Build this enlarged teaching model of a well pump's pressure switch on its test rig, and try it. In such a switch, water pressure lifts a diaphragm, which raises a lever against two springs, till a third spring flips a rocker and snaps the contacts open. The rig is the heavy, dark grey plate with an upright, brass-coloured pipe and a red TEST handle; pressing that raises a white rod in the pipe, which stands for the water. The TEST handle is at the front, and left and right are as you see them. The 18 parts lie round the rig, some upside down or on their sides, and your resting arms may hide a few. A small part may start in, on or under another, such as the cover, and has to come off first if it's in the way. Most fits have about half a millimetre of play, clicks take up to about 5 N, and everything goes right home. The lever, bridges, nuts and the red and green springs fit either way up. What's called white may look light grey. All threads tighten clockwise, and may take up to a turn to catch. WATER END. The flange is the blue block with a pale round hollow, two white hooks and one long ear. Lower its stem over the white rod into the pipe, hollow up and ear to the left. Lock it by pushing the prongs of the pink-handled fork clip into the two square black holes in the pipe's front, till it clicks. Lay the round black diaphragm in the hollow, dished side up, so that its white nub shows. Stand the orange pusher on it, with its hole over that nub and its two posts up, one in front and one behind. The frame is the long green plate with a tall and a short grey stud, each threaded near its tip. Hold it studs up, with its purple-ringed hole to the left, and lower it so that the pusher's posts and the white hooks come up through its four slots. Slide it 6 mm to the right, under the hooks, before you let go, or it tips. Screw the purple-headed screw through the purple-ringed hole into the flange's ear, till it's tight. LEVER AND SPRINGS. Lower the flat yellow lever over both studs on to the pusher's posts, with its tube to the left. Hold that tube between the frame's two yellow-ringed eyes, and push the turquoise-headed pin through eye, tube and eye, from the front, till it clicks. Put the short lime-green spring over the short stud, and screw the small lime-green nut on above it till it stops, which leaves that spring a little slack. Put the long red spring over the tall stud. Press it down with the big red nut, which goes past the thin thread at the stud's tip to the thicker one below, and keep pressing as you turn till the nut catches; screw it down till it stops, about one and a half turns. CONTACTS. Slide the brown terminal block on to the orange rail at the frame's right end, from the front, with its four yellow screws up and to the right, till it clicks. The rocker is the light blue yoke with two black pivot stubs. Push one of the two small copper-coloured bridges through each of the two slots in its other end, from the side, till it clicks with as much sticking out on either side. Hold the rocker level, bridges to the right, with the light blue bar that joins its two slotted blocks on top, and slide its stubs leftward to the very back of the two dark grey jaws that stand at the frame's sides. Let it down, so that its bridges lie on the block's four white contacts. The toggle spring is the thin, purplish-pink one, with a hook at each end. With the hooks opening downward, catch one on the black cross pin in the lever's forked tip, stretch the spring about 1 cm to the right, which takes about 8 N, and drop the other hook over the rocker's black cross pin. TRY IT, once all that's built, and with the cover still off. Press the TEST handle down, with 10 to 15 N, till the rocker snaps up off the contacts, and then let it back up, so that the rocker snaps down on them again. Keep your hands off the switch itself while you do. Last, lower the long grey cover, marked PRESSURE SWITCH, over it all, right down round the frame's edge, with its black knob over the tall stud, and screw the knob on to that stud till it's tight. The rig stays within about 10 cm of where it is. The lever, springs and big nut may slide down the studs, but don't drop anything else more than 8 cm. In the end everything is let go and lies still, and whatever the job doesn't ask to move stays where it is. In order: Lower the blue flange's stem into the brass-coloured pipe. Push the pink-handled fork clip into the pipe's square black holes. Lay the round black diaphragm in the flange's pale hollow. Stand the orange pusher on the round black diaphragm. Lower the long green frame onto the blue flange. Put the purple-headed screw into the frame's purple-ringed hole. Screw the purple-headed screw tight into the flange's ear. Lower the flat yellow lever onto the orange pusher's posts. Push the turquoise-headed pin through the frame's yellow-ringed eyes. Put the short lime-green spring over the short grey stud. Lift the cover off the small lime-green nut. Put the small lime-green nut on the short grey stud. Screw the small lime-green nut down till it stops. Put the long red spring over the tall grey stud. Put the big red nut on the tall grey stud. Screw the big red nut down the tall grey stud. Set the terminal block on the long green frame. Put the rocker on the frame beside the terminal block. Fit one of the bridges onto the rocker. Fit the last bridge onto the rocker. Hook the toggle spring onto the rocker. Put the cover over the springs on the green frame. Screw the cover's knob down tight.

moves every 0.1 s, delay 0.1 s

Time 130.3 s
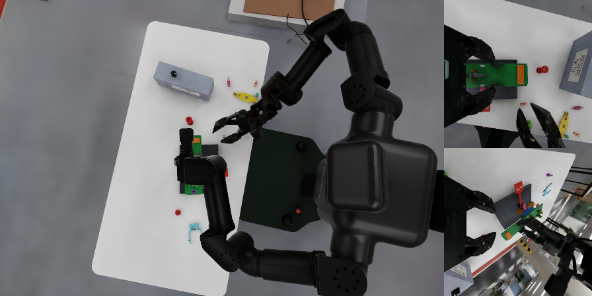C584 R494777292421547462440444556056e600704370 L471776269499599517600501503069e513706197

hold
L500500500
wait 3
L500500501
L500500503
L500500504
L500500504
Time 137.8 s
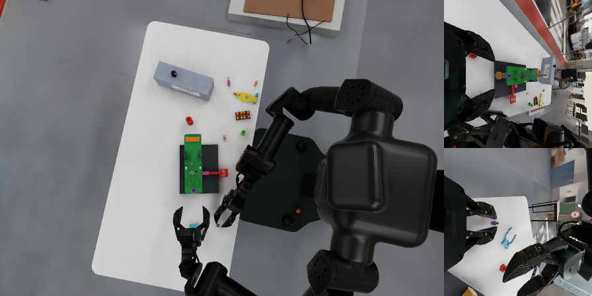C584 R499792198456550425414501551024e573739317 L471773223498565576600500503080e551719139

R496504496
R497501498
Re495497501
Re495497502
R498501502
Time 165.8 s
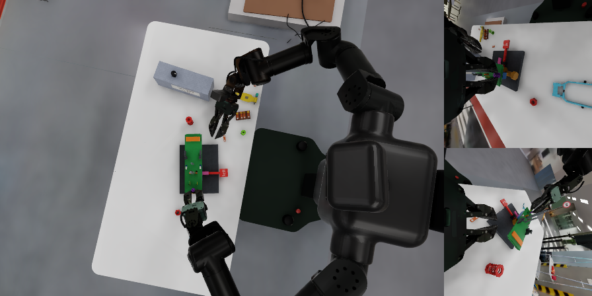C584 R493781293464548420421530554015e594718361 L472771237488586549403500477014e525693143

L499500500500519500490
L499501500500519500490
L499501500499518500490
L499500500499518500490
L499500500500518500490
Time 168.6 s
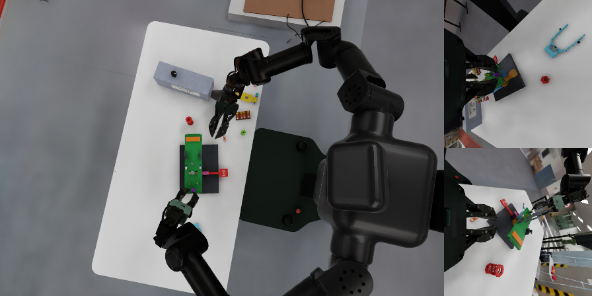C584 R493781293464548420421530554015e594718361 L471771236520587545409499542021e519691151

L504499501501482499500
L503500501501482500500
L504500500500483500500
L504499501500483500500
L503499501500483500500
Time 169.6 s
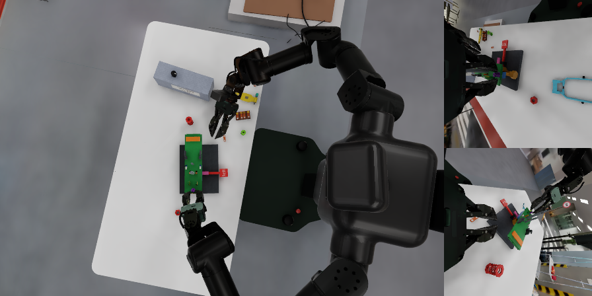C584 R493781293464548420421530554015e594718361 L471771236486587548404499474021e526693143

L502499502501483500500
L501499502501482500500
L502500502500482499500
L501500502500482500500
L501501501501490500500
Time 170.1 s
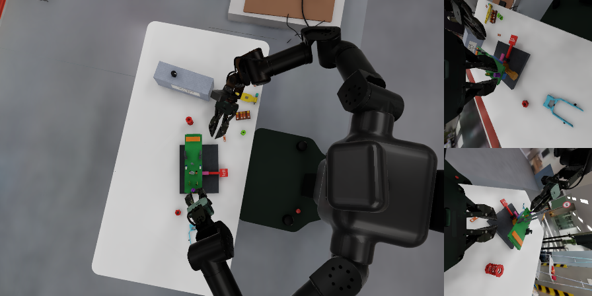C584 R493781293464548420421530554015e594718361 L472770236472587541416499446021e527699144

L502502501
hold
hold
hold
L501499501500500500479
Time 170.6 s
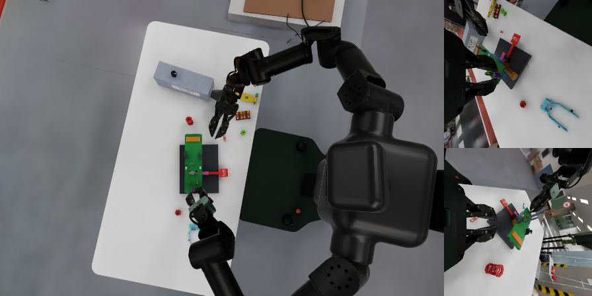C584 R493781293464548420421530554015e594718361 L472771236469587539421499438021e528700144

L501499501500500500479
L500500500500500500487
L500500500500500500488
L500500500500500500488
L500500500500500500488
L500500500500508500490
L500500500500516500490
L500500500500518500490
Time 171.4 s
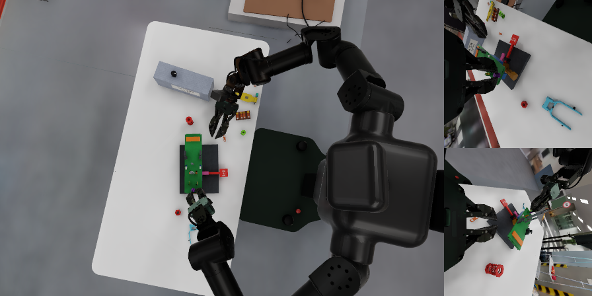C584 R493781293464548420421530554015e594718361 L472771236472586542416500445013e527699144

L500500500500519500490
L500500500499519500490
L500500500499518500490
L500500500500518500490
L500500500500518500490
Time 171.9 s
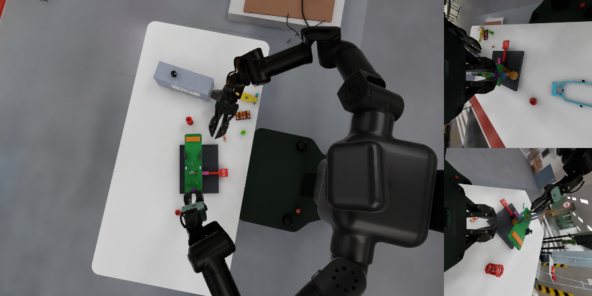C584 R493781293464548420421530554015e594718361 L472771236489587549403500477013e526694143

L499501500500518500490
L499501500500518500490
L499501500500518500490
L499501501500518500490
L499501501500518500490
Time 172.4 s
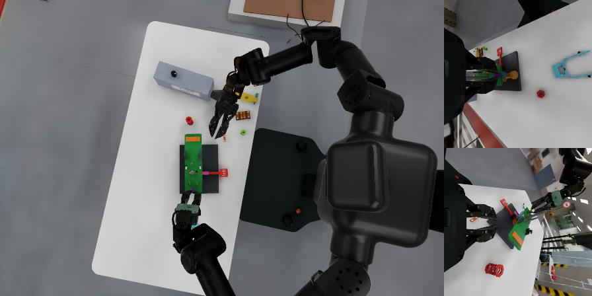C584 R493781293464548420421530554015e594718361 L472771236506587550401500512013e523691145

L499500501500519500490
L498500501500519500490
L498500501500518500490
L498500501500518500490
L498500501500518500490
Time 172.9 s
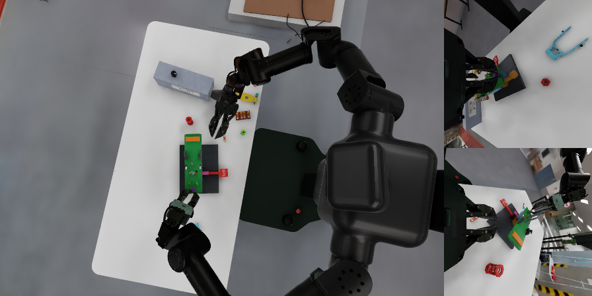C584 R493781293464548420421530554015e594718361 L472771236523586545411500546013e519692151

L498501501500518500490
L498501501500518500490
L498500501500510500490
L498500501
hold
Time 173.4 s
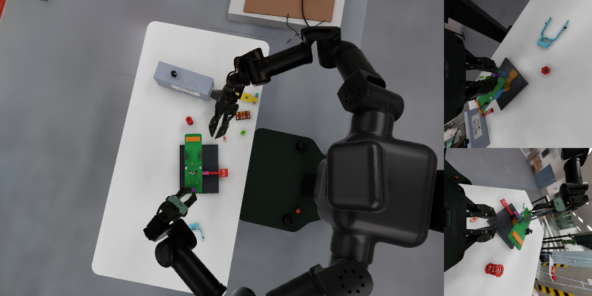C584 R493781293464548420421530554015e594718361 L471771236534586537426500567013e514693160

hold
L499500501500500500514
L499500501500500500509
L499500501500499500507
hold
hold
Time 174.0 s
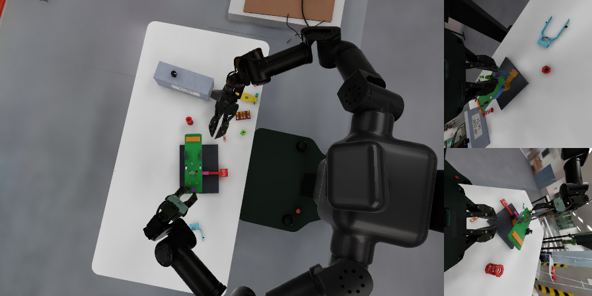C584 R493781293464548420421530554015e594718361 L471771237534586537426500567021e514693160

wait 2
L501499500500492500500
L502499500500484500500
L504499499500483500500
L504499501500483500500
L503499501500482500500
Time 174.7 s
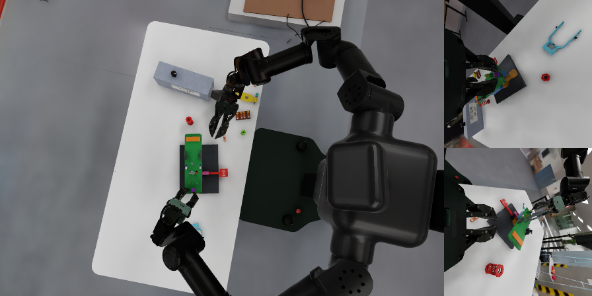C584 R493781293464548420421530554015e594718361 L471771236526587543414500551021e517692154

L503499501500483500500
L504499501500483500500
L503499501501482500500
L503499501501483500500
L503500500500483499500
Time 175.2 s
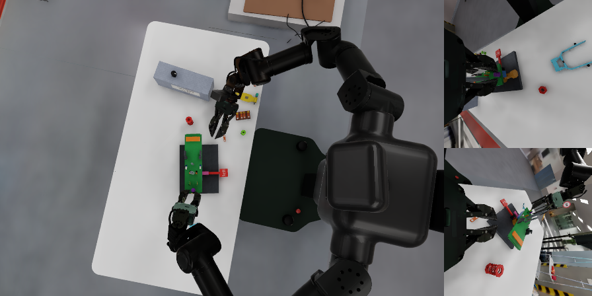C584 R493781293464548420421530554015e594718361 L471771236509587549402500519021e522691146

L503500501500482499500
L502499501500482500500
L503499502500483500500
L502499502501483500500
L502499501501482500500
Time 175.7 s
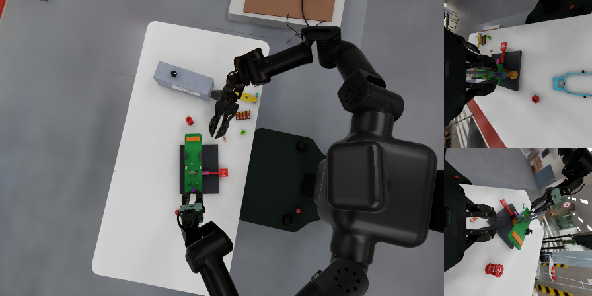C584 R493781293464548420421530554015e594718361 L471771236492587549401500485021e525693143

L502500500500482500500
L501499502500482500500
L502499503501482500500
L501499502501482500500
L502501501501482499500
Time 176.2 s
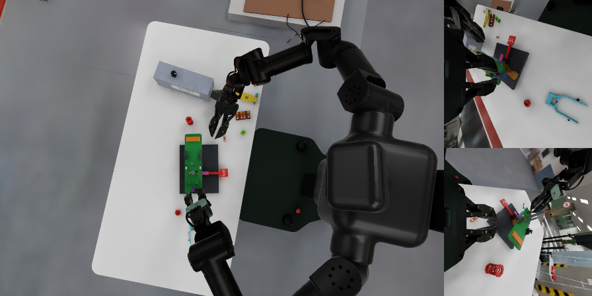C584 R493781293464548420421530554015e594718361 L471770236473587542414499449021e527699144

L501501501501490499500
hold
hold
hold
hold
L499500500500500500479
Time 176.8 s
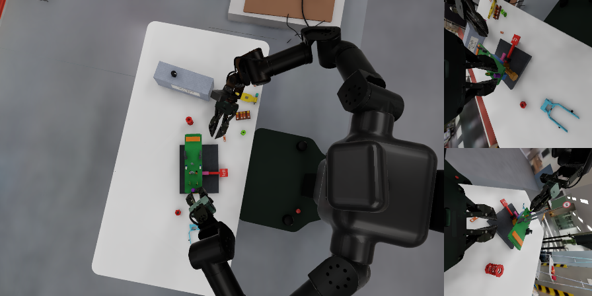C584 R493781293464548420421530554015e594718361 L472770237469586540421500439021e528702145

L499500500500500500479
L500500500500500500487
L501500501500500500487
L501500501500500500487
L500500500500508500490
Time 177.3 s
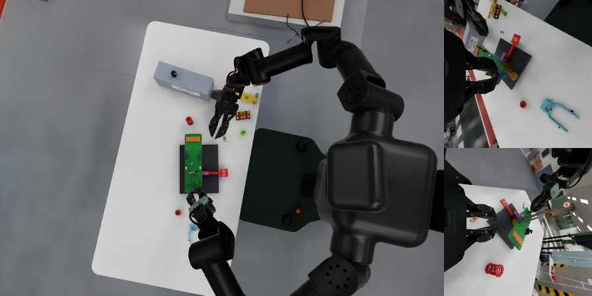C584 R493781293464548420421530554015e594718361 L472771236469586539421500438014e528702145

L500500500500516500490
L500500500499518500490
L501500500499519500490
L500500500500519500490
L500500500500518501490
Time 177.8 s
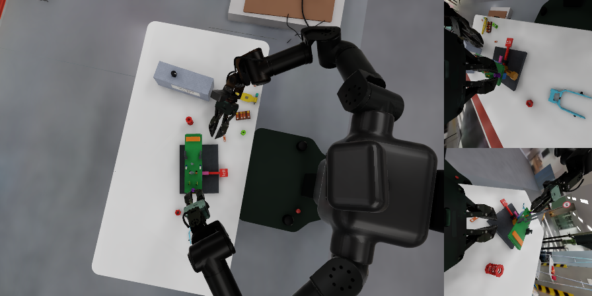C584 R493781293464548420421530554015e594718361 L472771236482587547407500464014e526697144

L500500500500518501490
L500500500500519500490
L499500500500518500490
L499501500500518500490
L499501500500518500490
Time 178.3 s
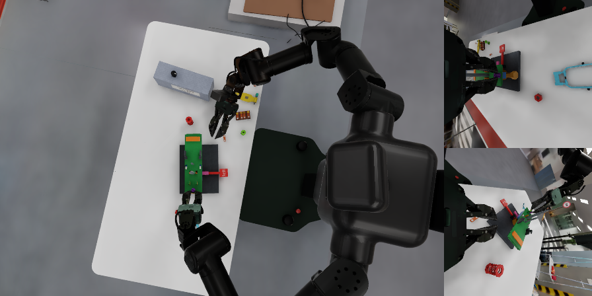C584 R493781293464548420421530554015e594718361 L472770236499586550400500498014e525693144

L499501500499518500490
L499501500499518500490
L498500500500518500490
L498500500500518500490
L498501500500518500490
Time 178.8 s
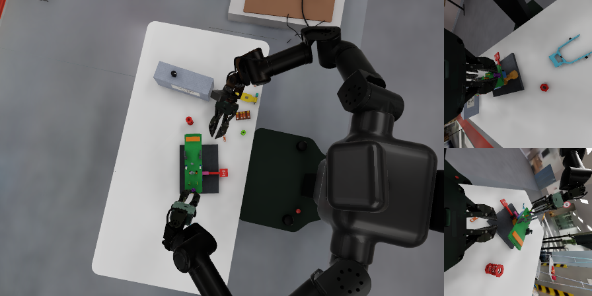C584 R493781293464548420421530554015e594718361 L472771236517587547406500533014e521692149

L498501501500518500490
L498501501500518500490
L498500501500518501490
L498500501500518501490
L498500501500510500490
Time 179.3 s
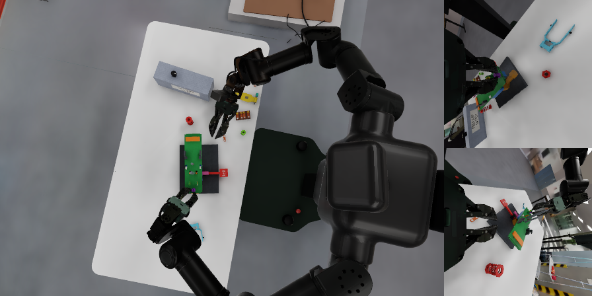C584 R493781293464548420421530554015e594718361 L472771236532587538423500563014e516693157

L498500501e496495505
Le498494501
hold
hold
hold
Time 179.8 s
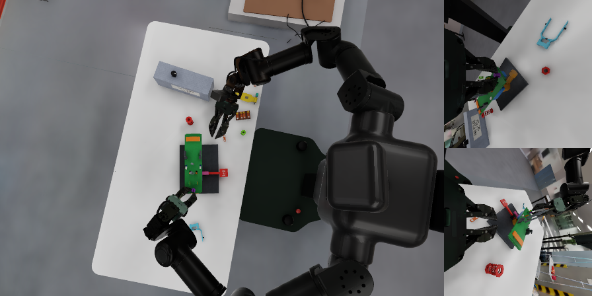C584 R493781293464548420421530554015e594718361 L472771236534587537426501567014e514692160

L499500501501500500514
L499500501501500500509
L500500500500499500506
hold
hold
hold
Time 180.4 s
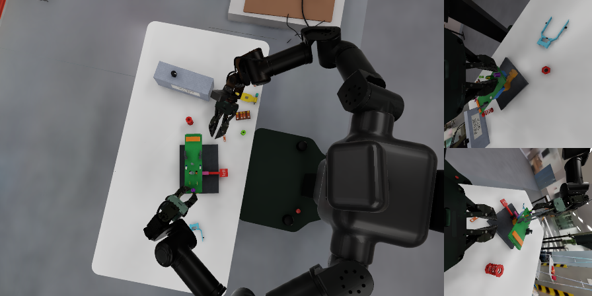C584 R493781293464548420421530554015e594718361 L471771237534587537426500567021e514692160

L500500500500492500500
L501499500500484500500
L503499500500482500500
L504499501500483500500
L504499501500483500500
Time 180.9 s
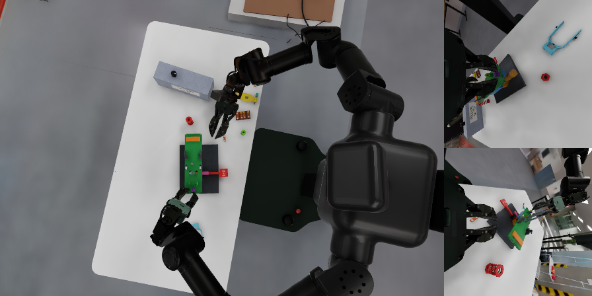C584 R493781293464548420421530554015e594718361 L470771236525587543414500551021e517691154

L503499501501482500500
L504499501501482500500
L504500500500483499500
L504499501500483500500
L503499501500482500500
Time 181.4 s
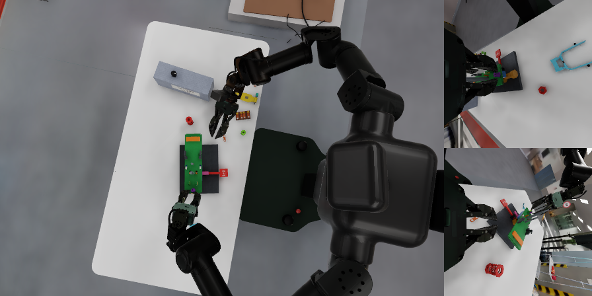C584 R493781293464548420421530554015e594718361 L471771236510587549402500519021e522690146

L504499501500483500500
L502499501500483500500
L502500501500482500500
L502500501500482500500
L503499501501483500500
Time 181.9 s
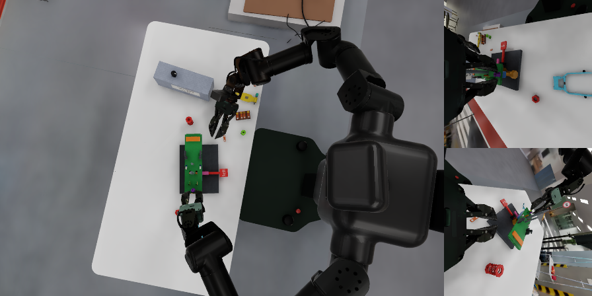C584 R493781293464548420421530554015e594718361 L471771236490587549402500480021e525692143

L502499501501483500500
L503500500500482499500
L502499501500482499500
L502499502500483500500
L501500501500482500500
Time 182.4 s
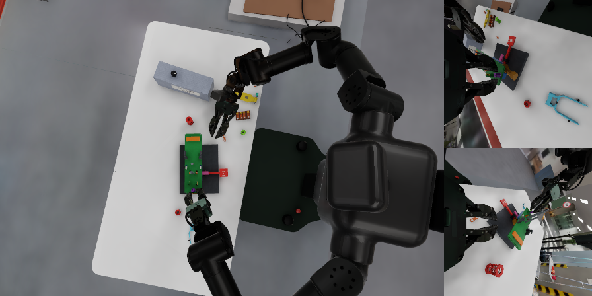C584 R493781293464548420421530554015e594718361 L471770236474587543414500449021e526697144

L502501500500490499500
hold
hold
hold
hold
L500501500500500500479
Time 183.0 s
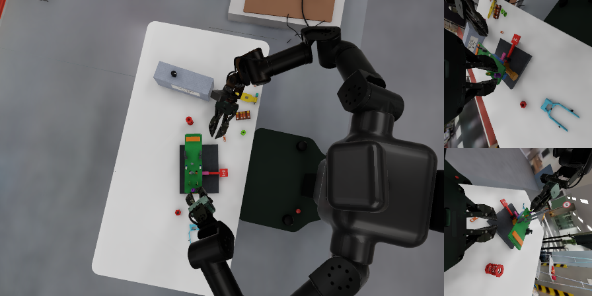C584 R493781293464548420421530554015e594718361 L472770237469587539421500439021e527700144

L500501500500500500479
L500500500500500500487
L500500501501500500487
L500500501501500500487
L500500500500508500490
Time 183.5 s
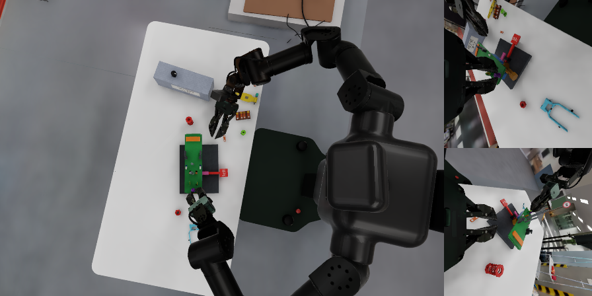C584 R493781293464548420421530554015e594718361 L472771236470587539421500439014e527700144

L500500500500516500490
L501500500500518501490
L501500500500518501490
L501500500499519500490
L500500500499519500490
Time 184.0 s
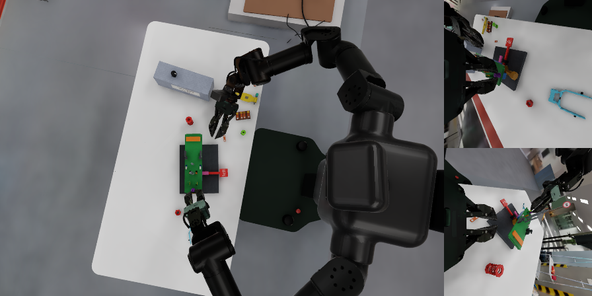C584 R493781293464548420421530554015e594718361 L471771236482586547407500464014e526696143

L500501500500518500490
L500501500500518500490
L499501500500519501490
L499501500500519501490
L499501500500518500490
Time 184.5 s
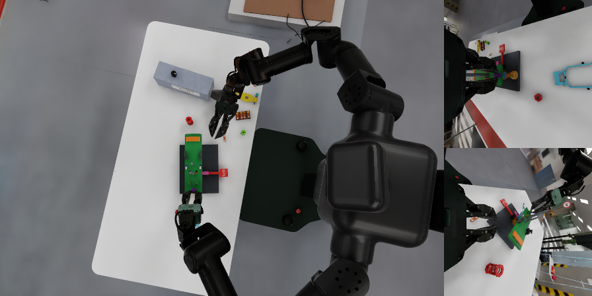C584 R493781293464548420421530554015e594718361 L472771236499586550400500499014e524692144

L499501500500518500490
L499501500500518500490
L499501501499518500490
L499501501499518500490
L499501501500518500490
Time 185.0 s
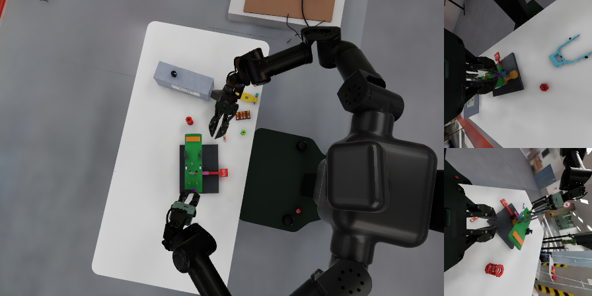C584 R493781293464548420421530554015e594718361 L471771236517587547405500532014e520691149

L499501501500518500490
L499501501500519501490
L499501501500519501490
L500500500500500500490
L500500500500500500490
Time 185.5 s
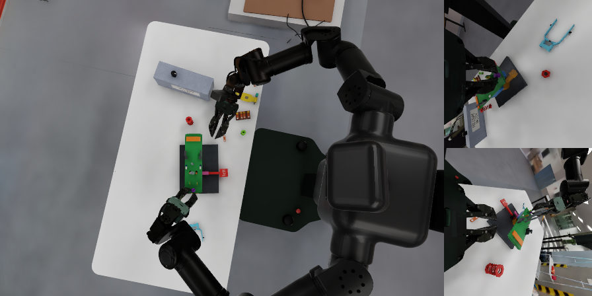C584 R493781293464548420421530554015e594718361 L471771236529587540419500558014e516692157

L501499500500506501490
hold
hold
hold
R500500500500500500539 L501499500500500500514
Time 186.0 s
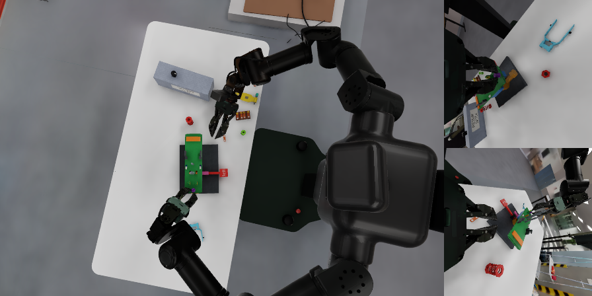C584 R493781293464548420421530554015e594718361 L471771236530587540420500560014e516692157

R500500500500500500539 L501499500500500500507
R500500500500500500530 L500500500500500500505
R500500500500500500512
hold
hold
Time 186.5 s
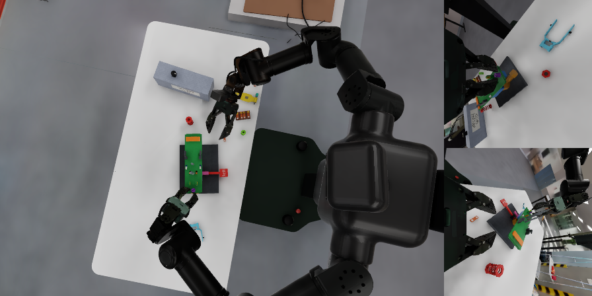C584 R493781293464548420421530554054e594717361 L471770236530587540420500560020e516692156

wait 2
R504501507506495503500 L497487493500499501500
R509502513511490506500 L495474486501497501500
R505500509507493504500 L495478491
R507501508507493504500 L506485494501493504500
R510503512511489506500 L517486492501486506500e523483461
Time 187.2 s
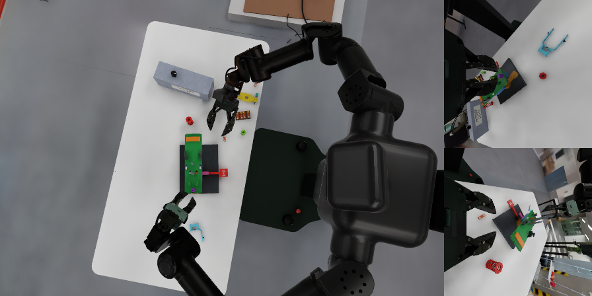C584 R495782297469554422414519548054e594714363 L470764232526587542417498556020e518689151

R511503515513487506500 L521483493502484506500e527483460
R511502514512486506500 L524486498502485504500
R511502514511486506500 L524488503502484503500
R510503515511486506500 L522488504502484503500
R511503516511485505500 L522490507503484501500
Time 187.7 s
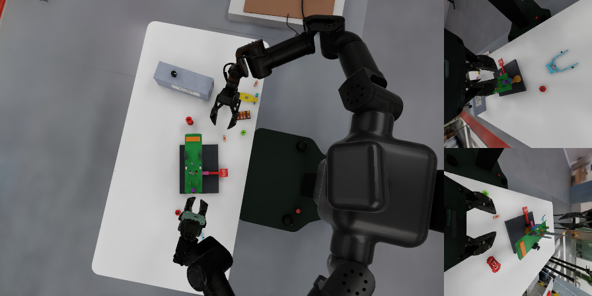C584 R501783304480568429404500527054e594710366 L479758230504587549404490526020e530683136

R511503516511485505500 L521491508503483500500
R510503516510485505500 L521493510503484500500
R511504516509485504500 L520494512503484500500
R510504517509485504500 L519495514503484498500
R510503517509484503500 L518495515504484498500
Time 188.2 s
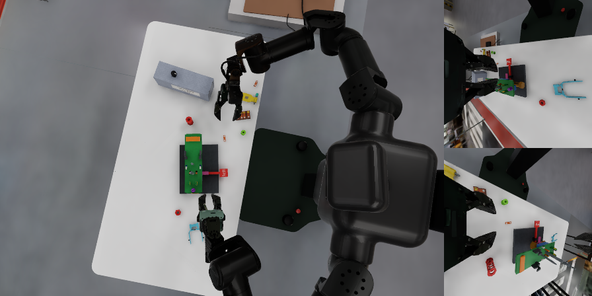C584 R507785313492579439401488497054e592707367 L489755234488585552401491493020e534682132

R510503517509484503500 L517496517504484498500
R509503516508484503500 L517499517504484497500
R510503515507483502500 L516500519505484496500
R509503515507483502500 L517501520505484495500
R509503515507483502500 L516503522505484495500
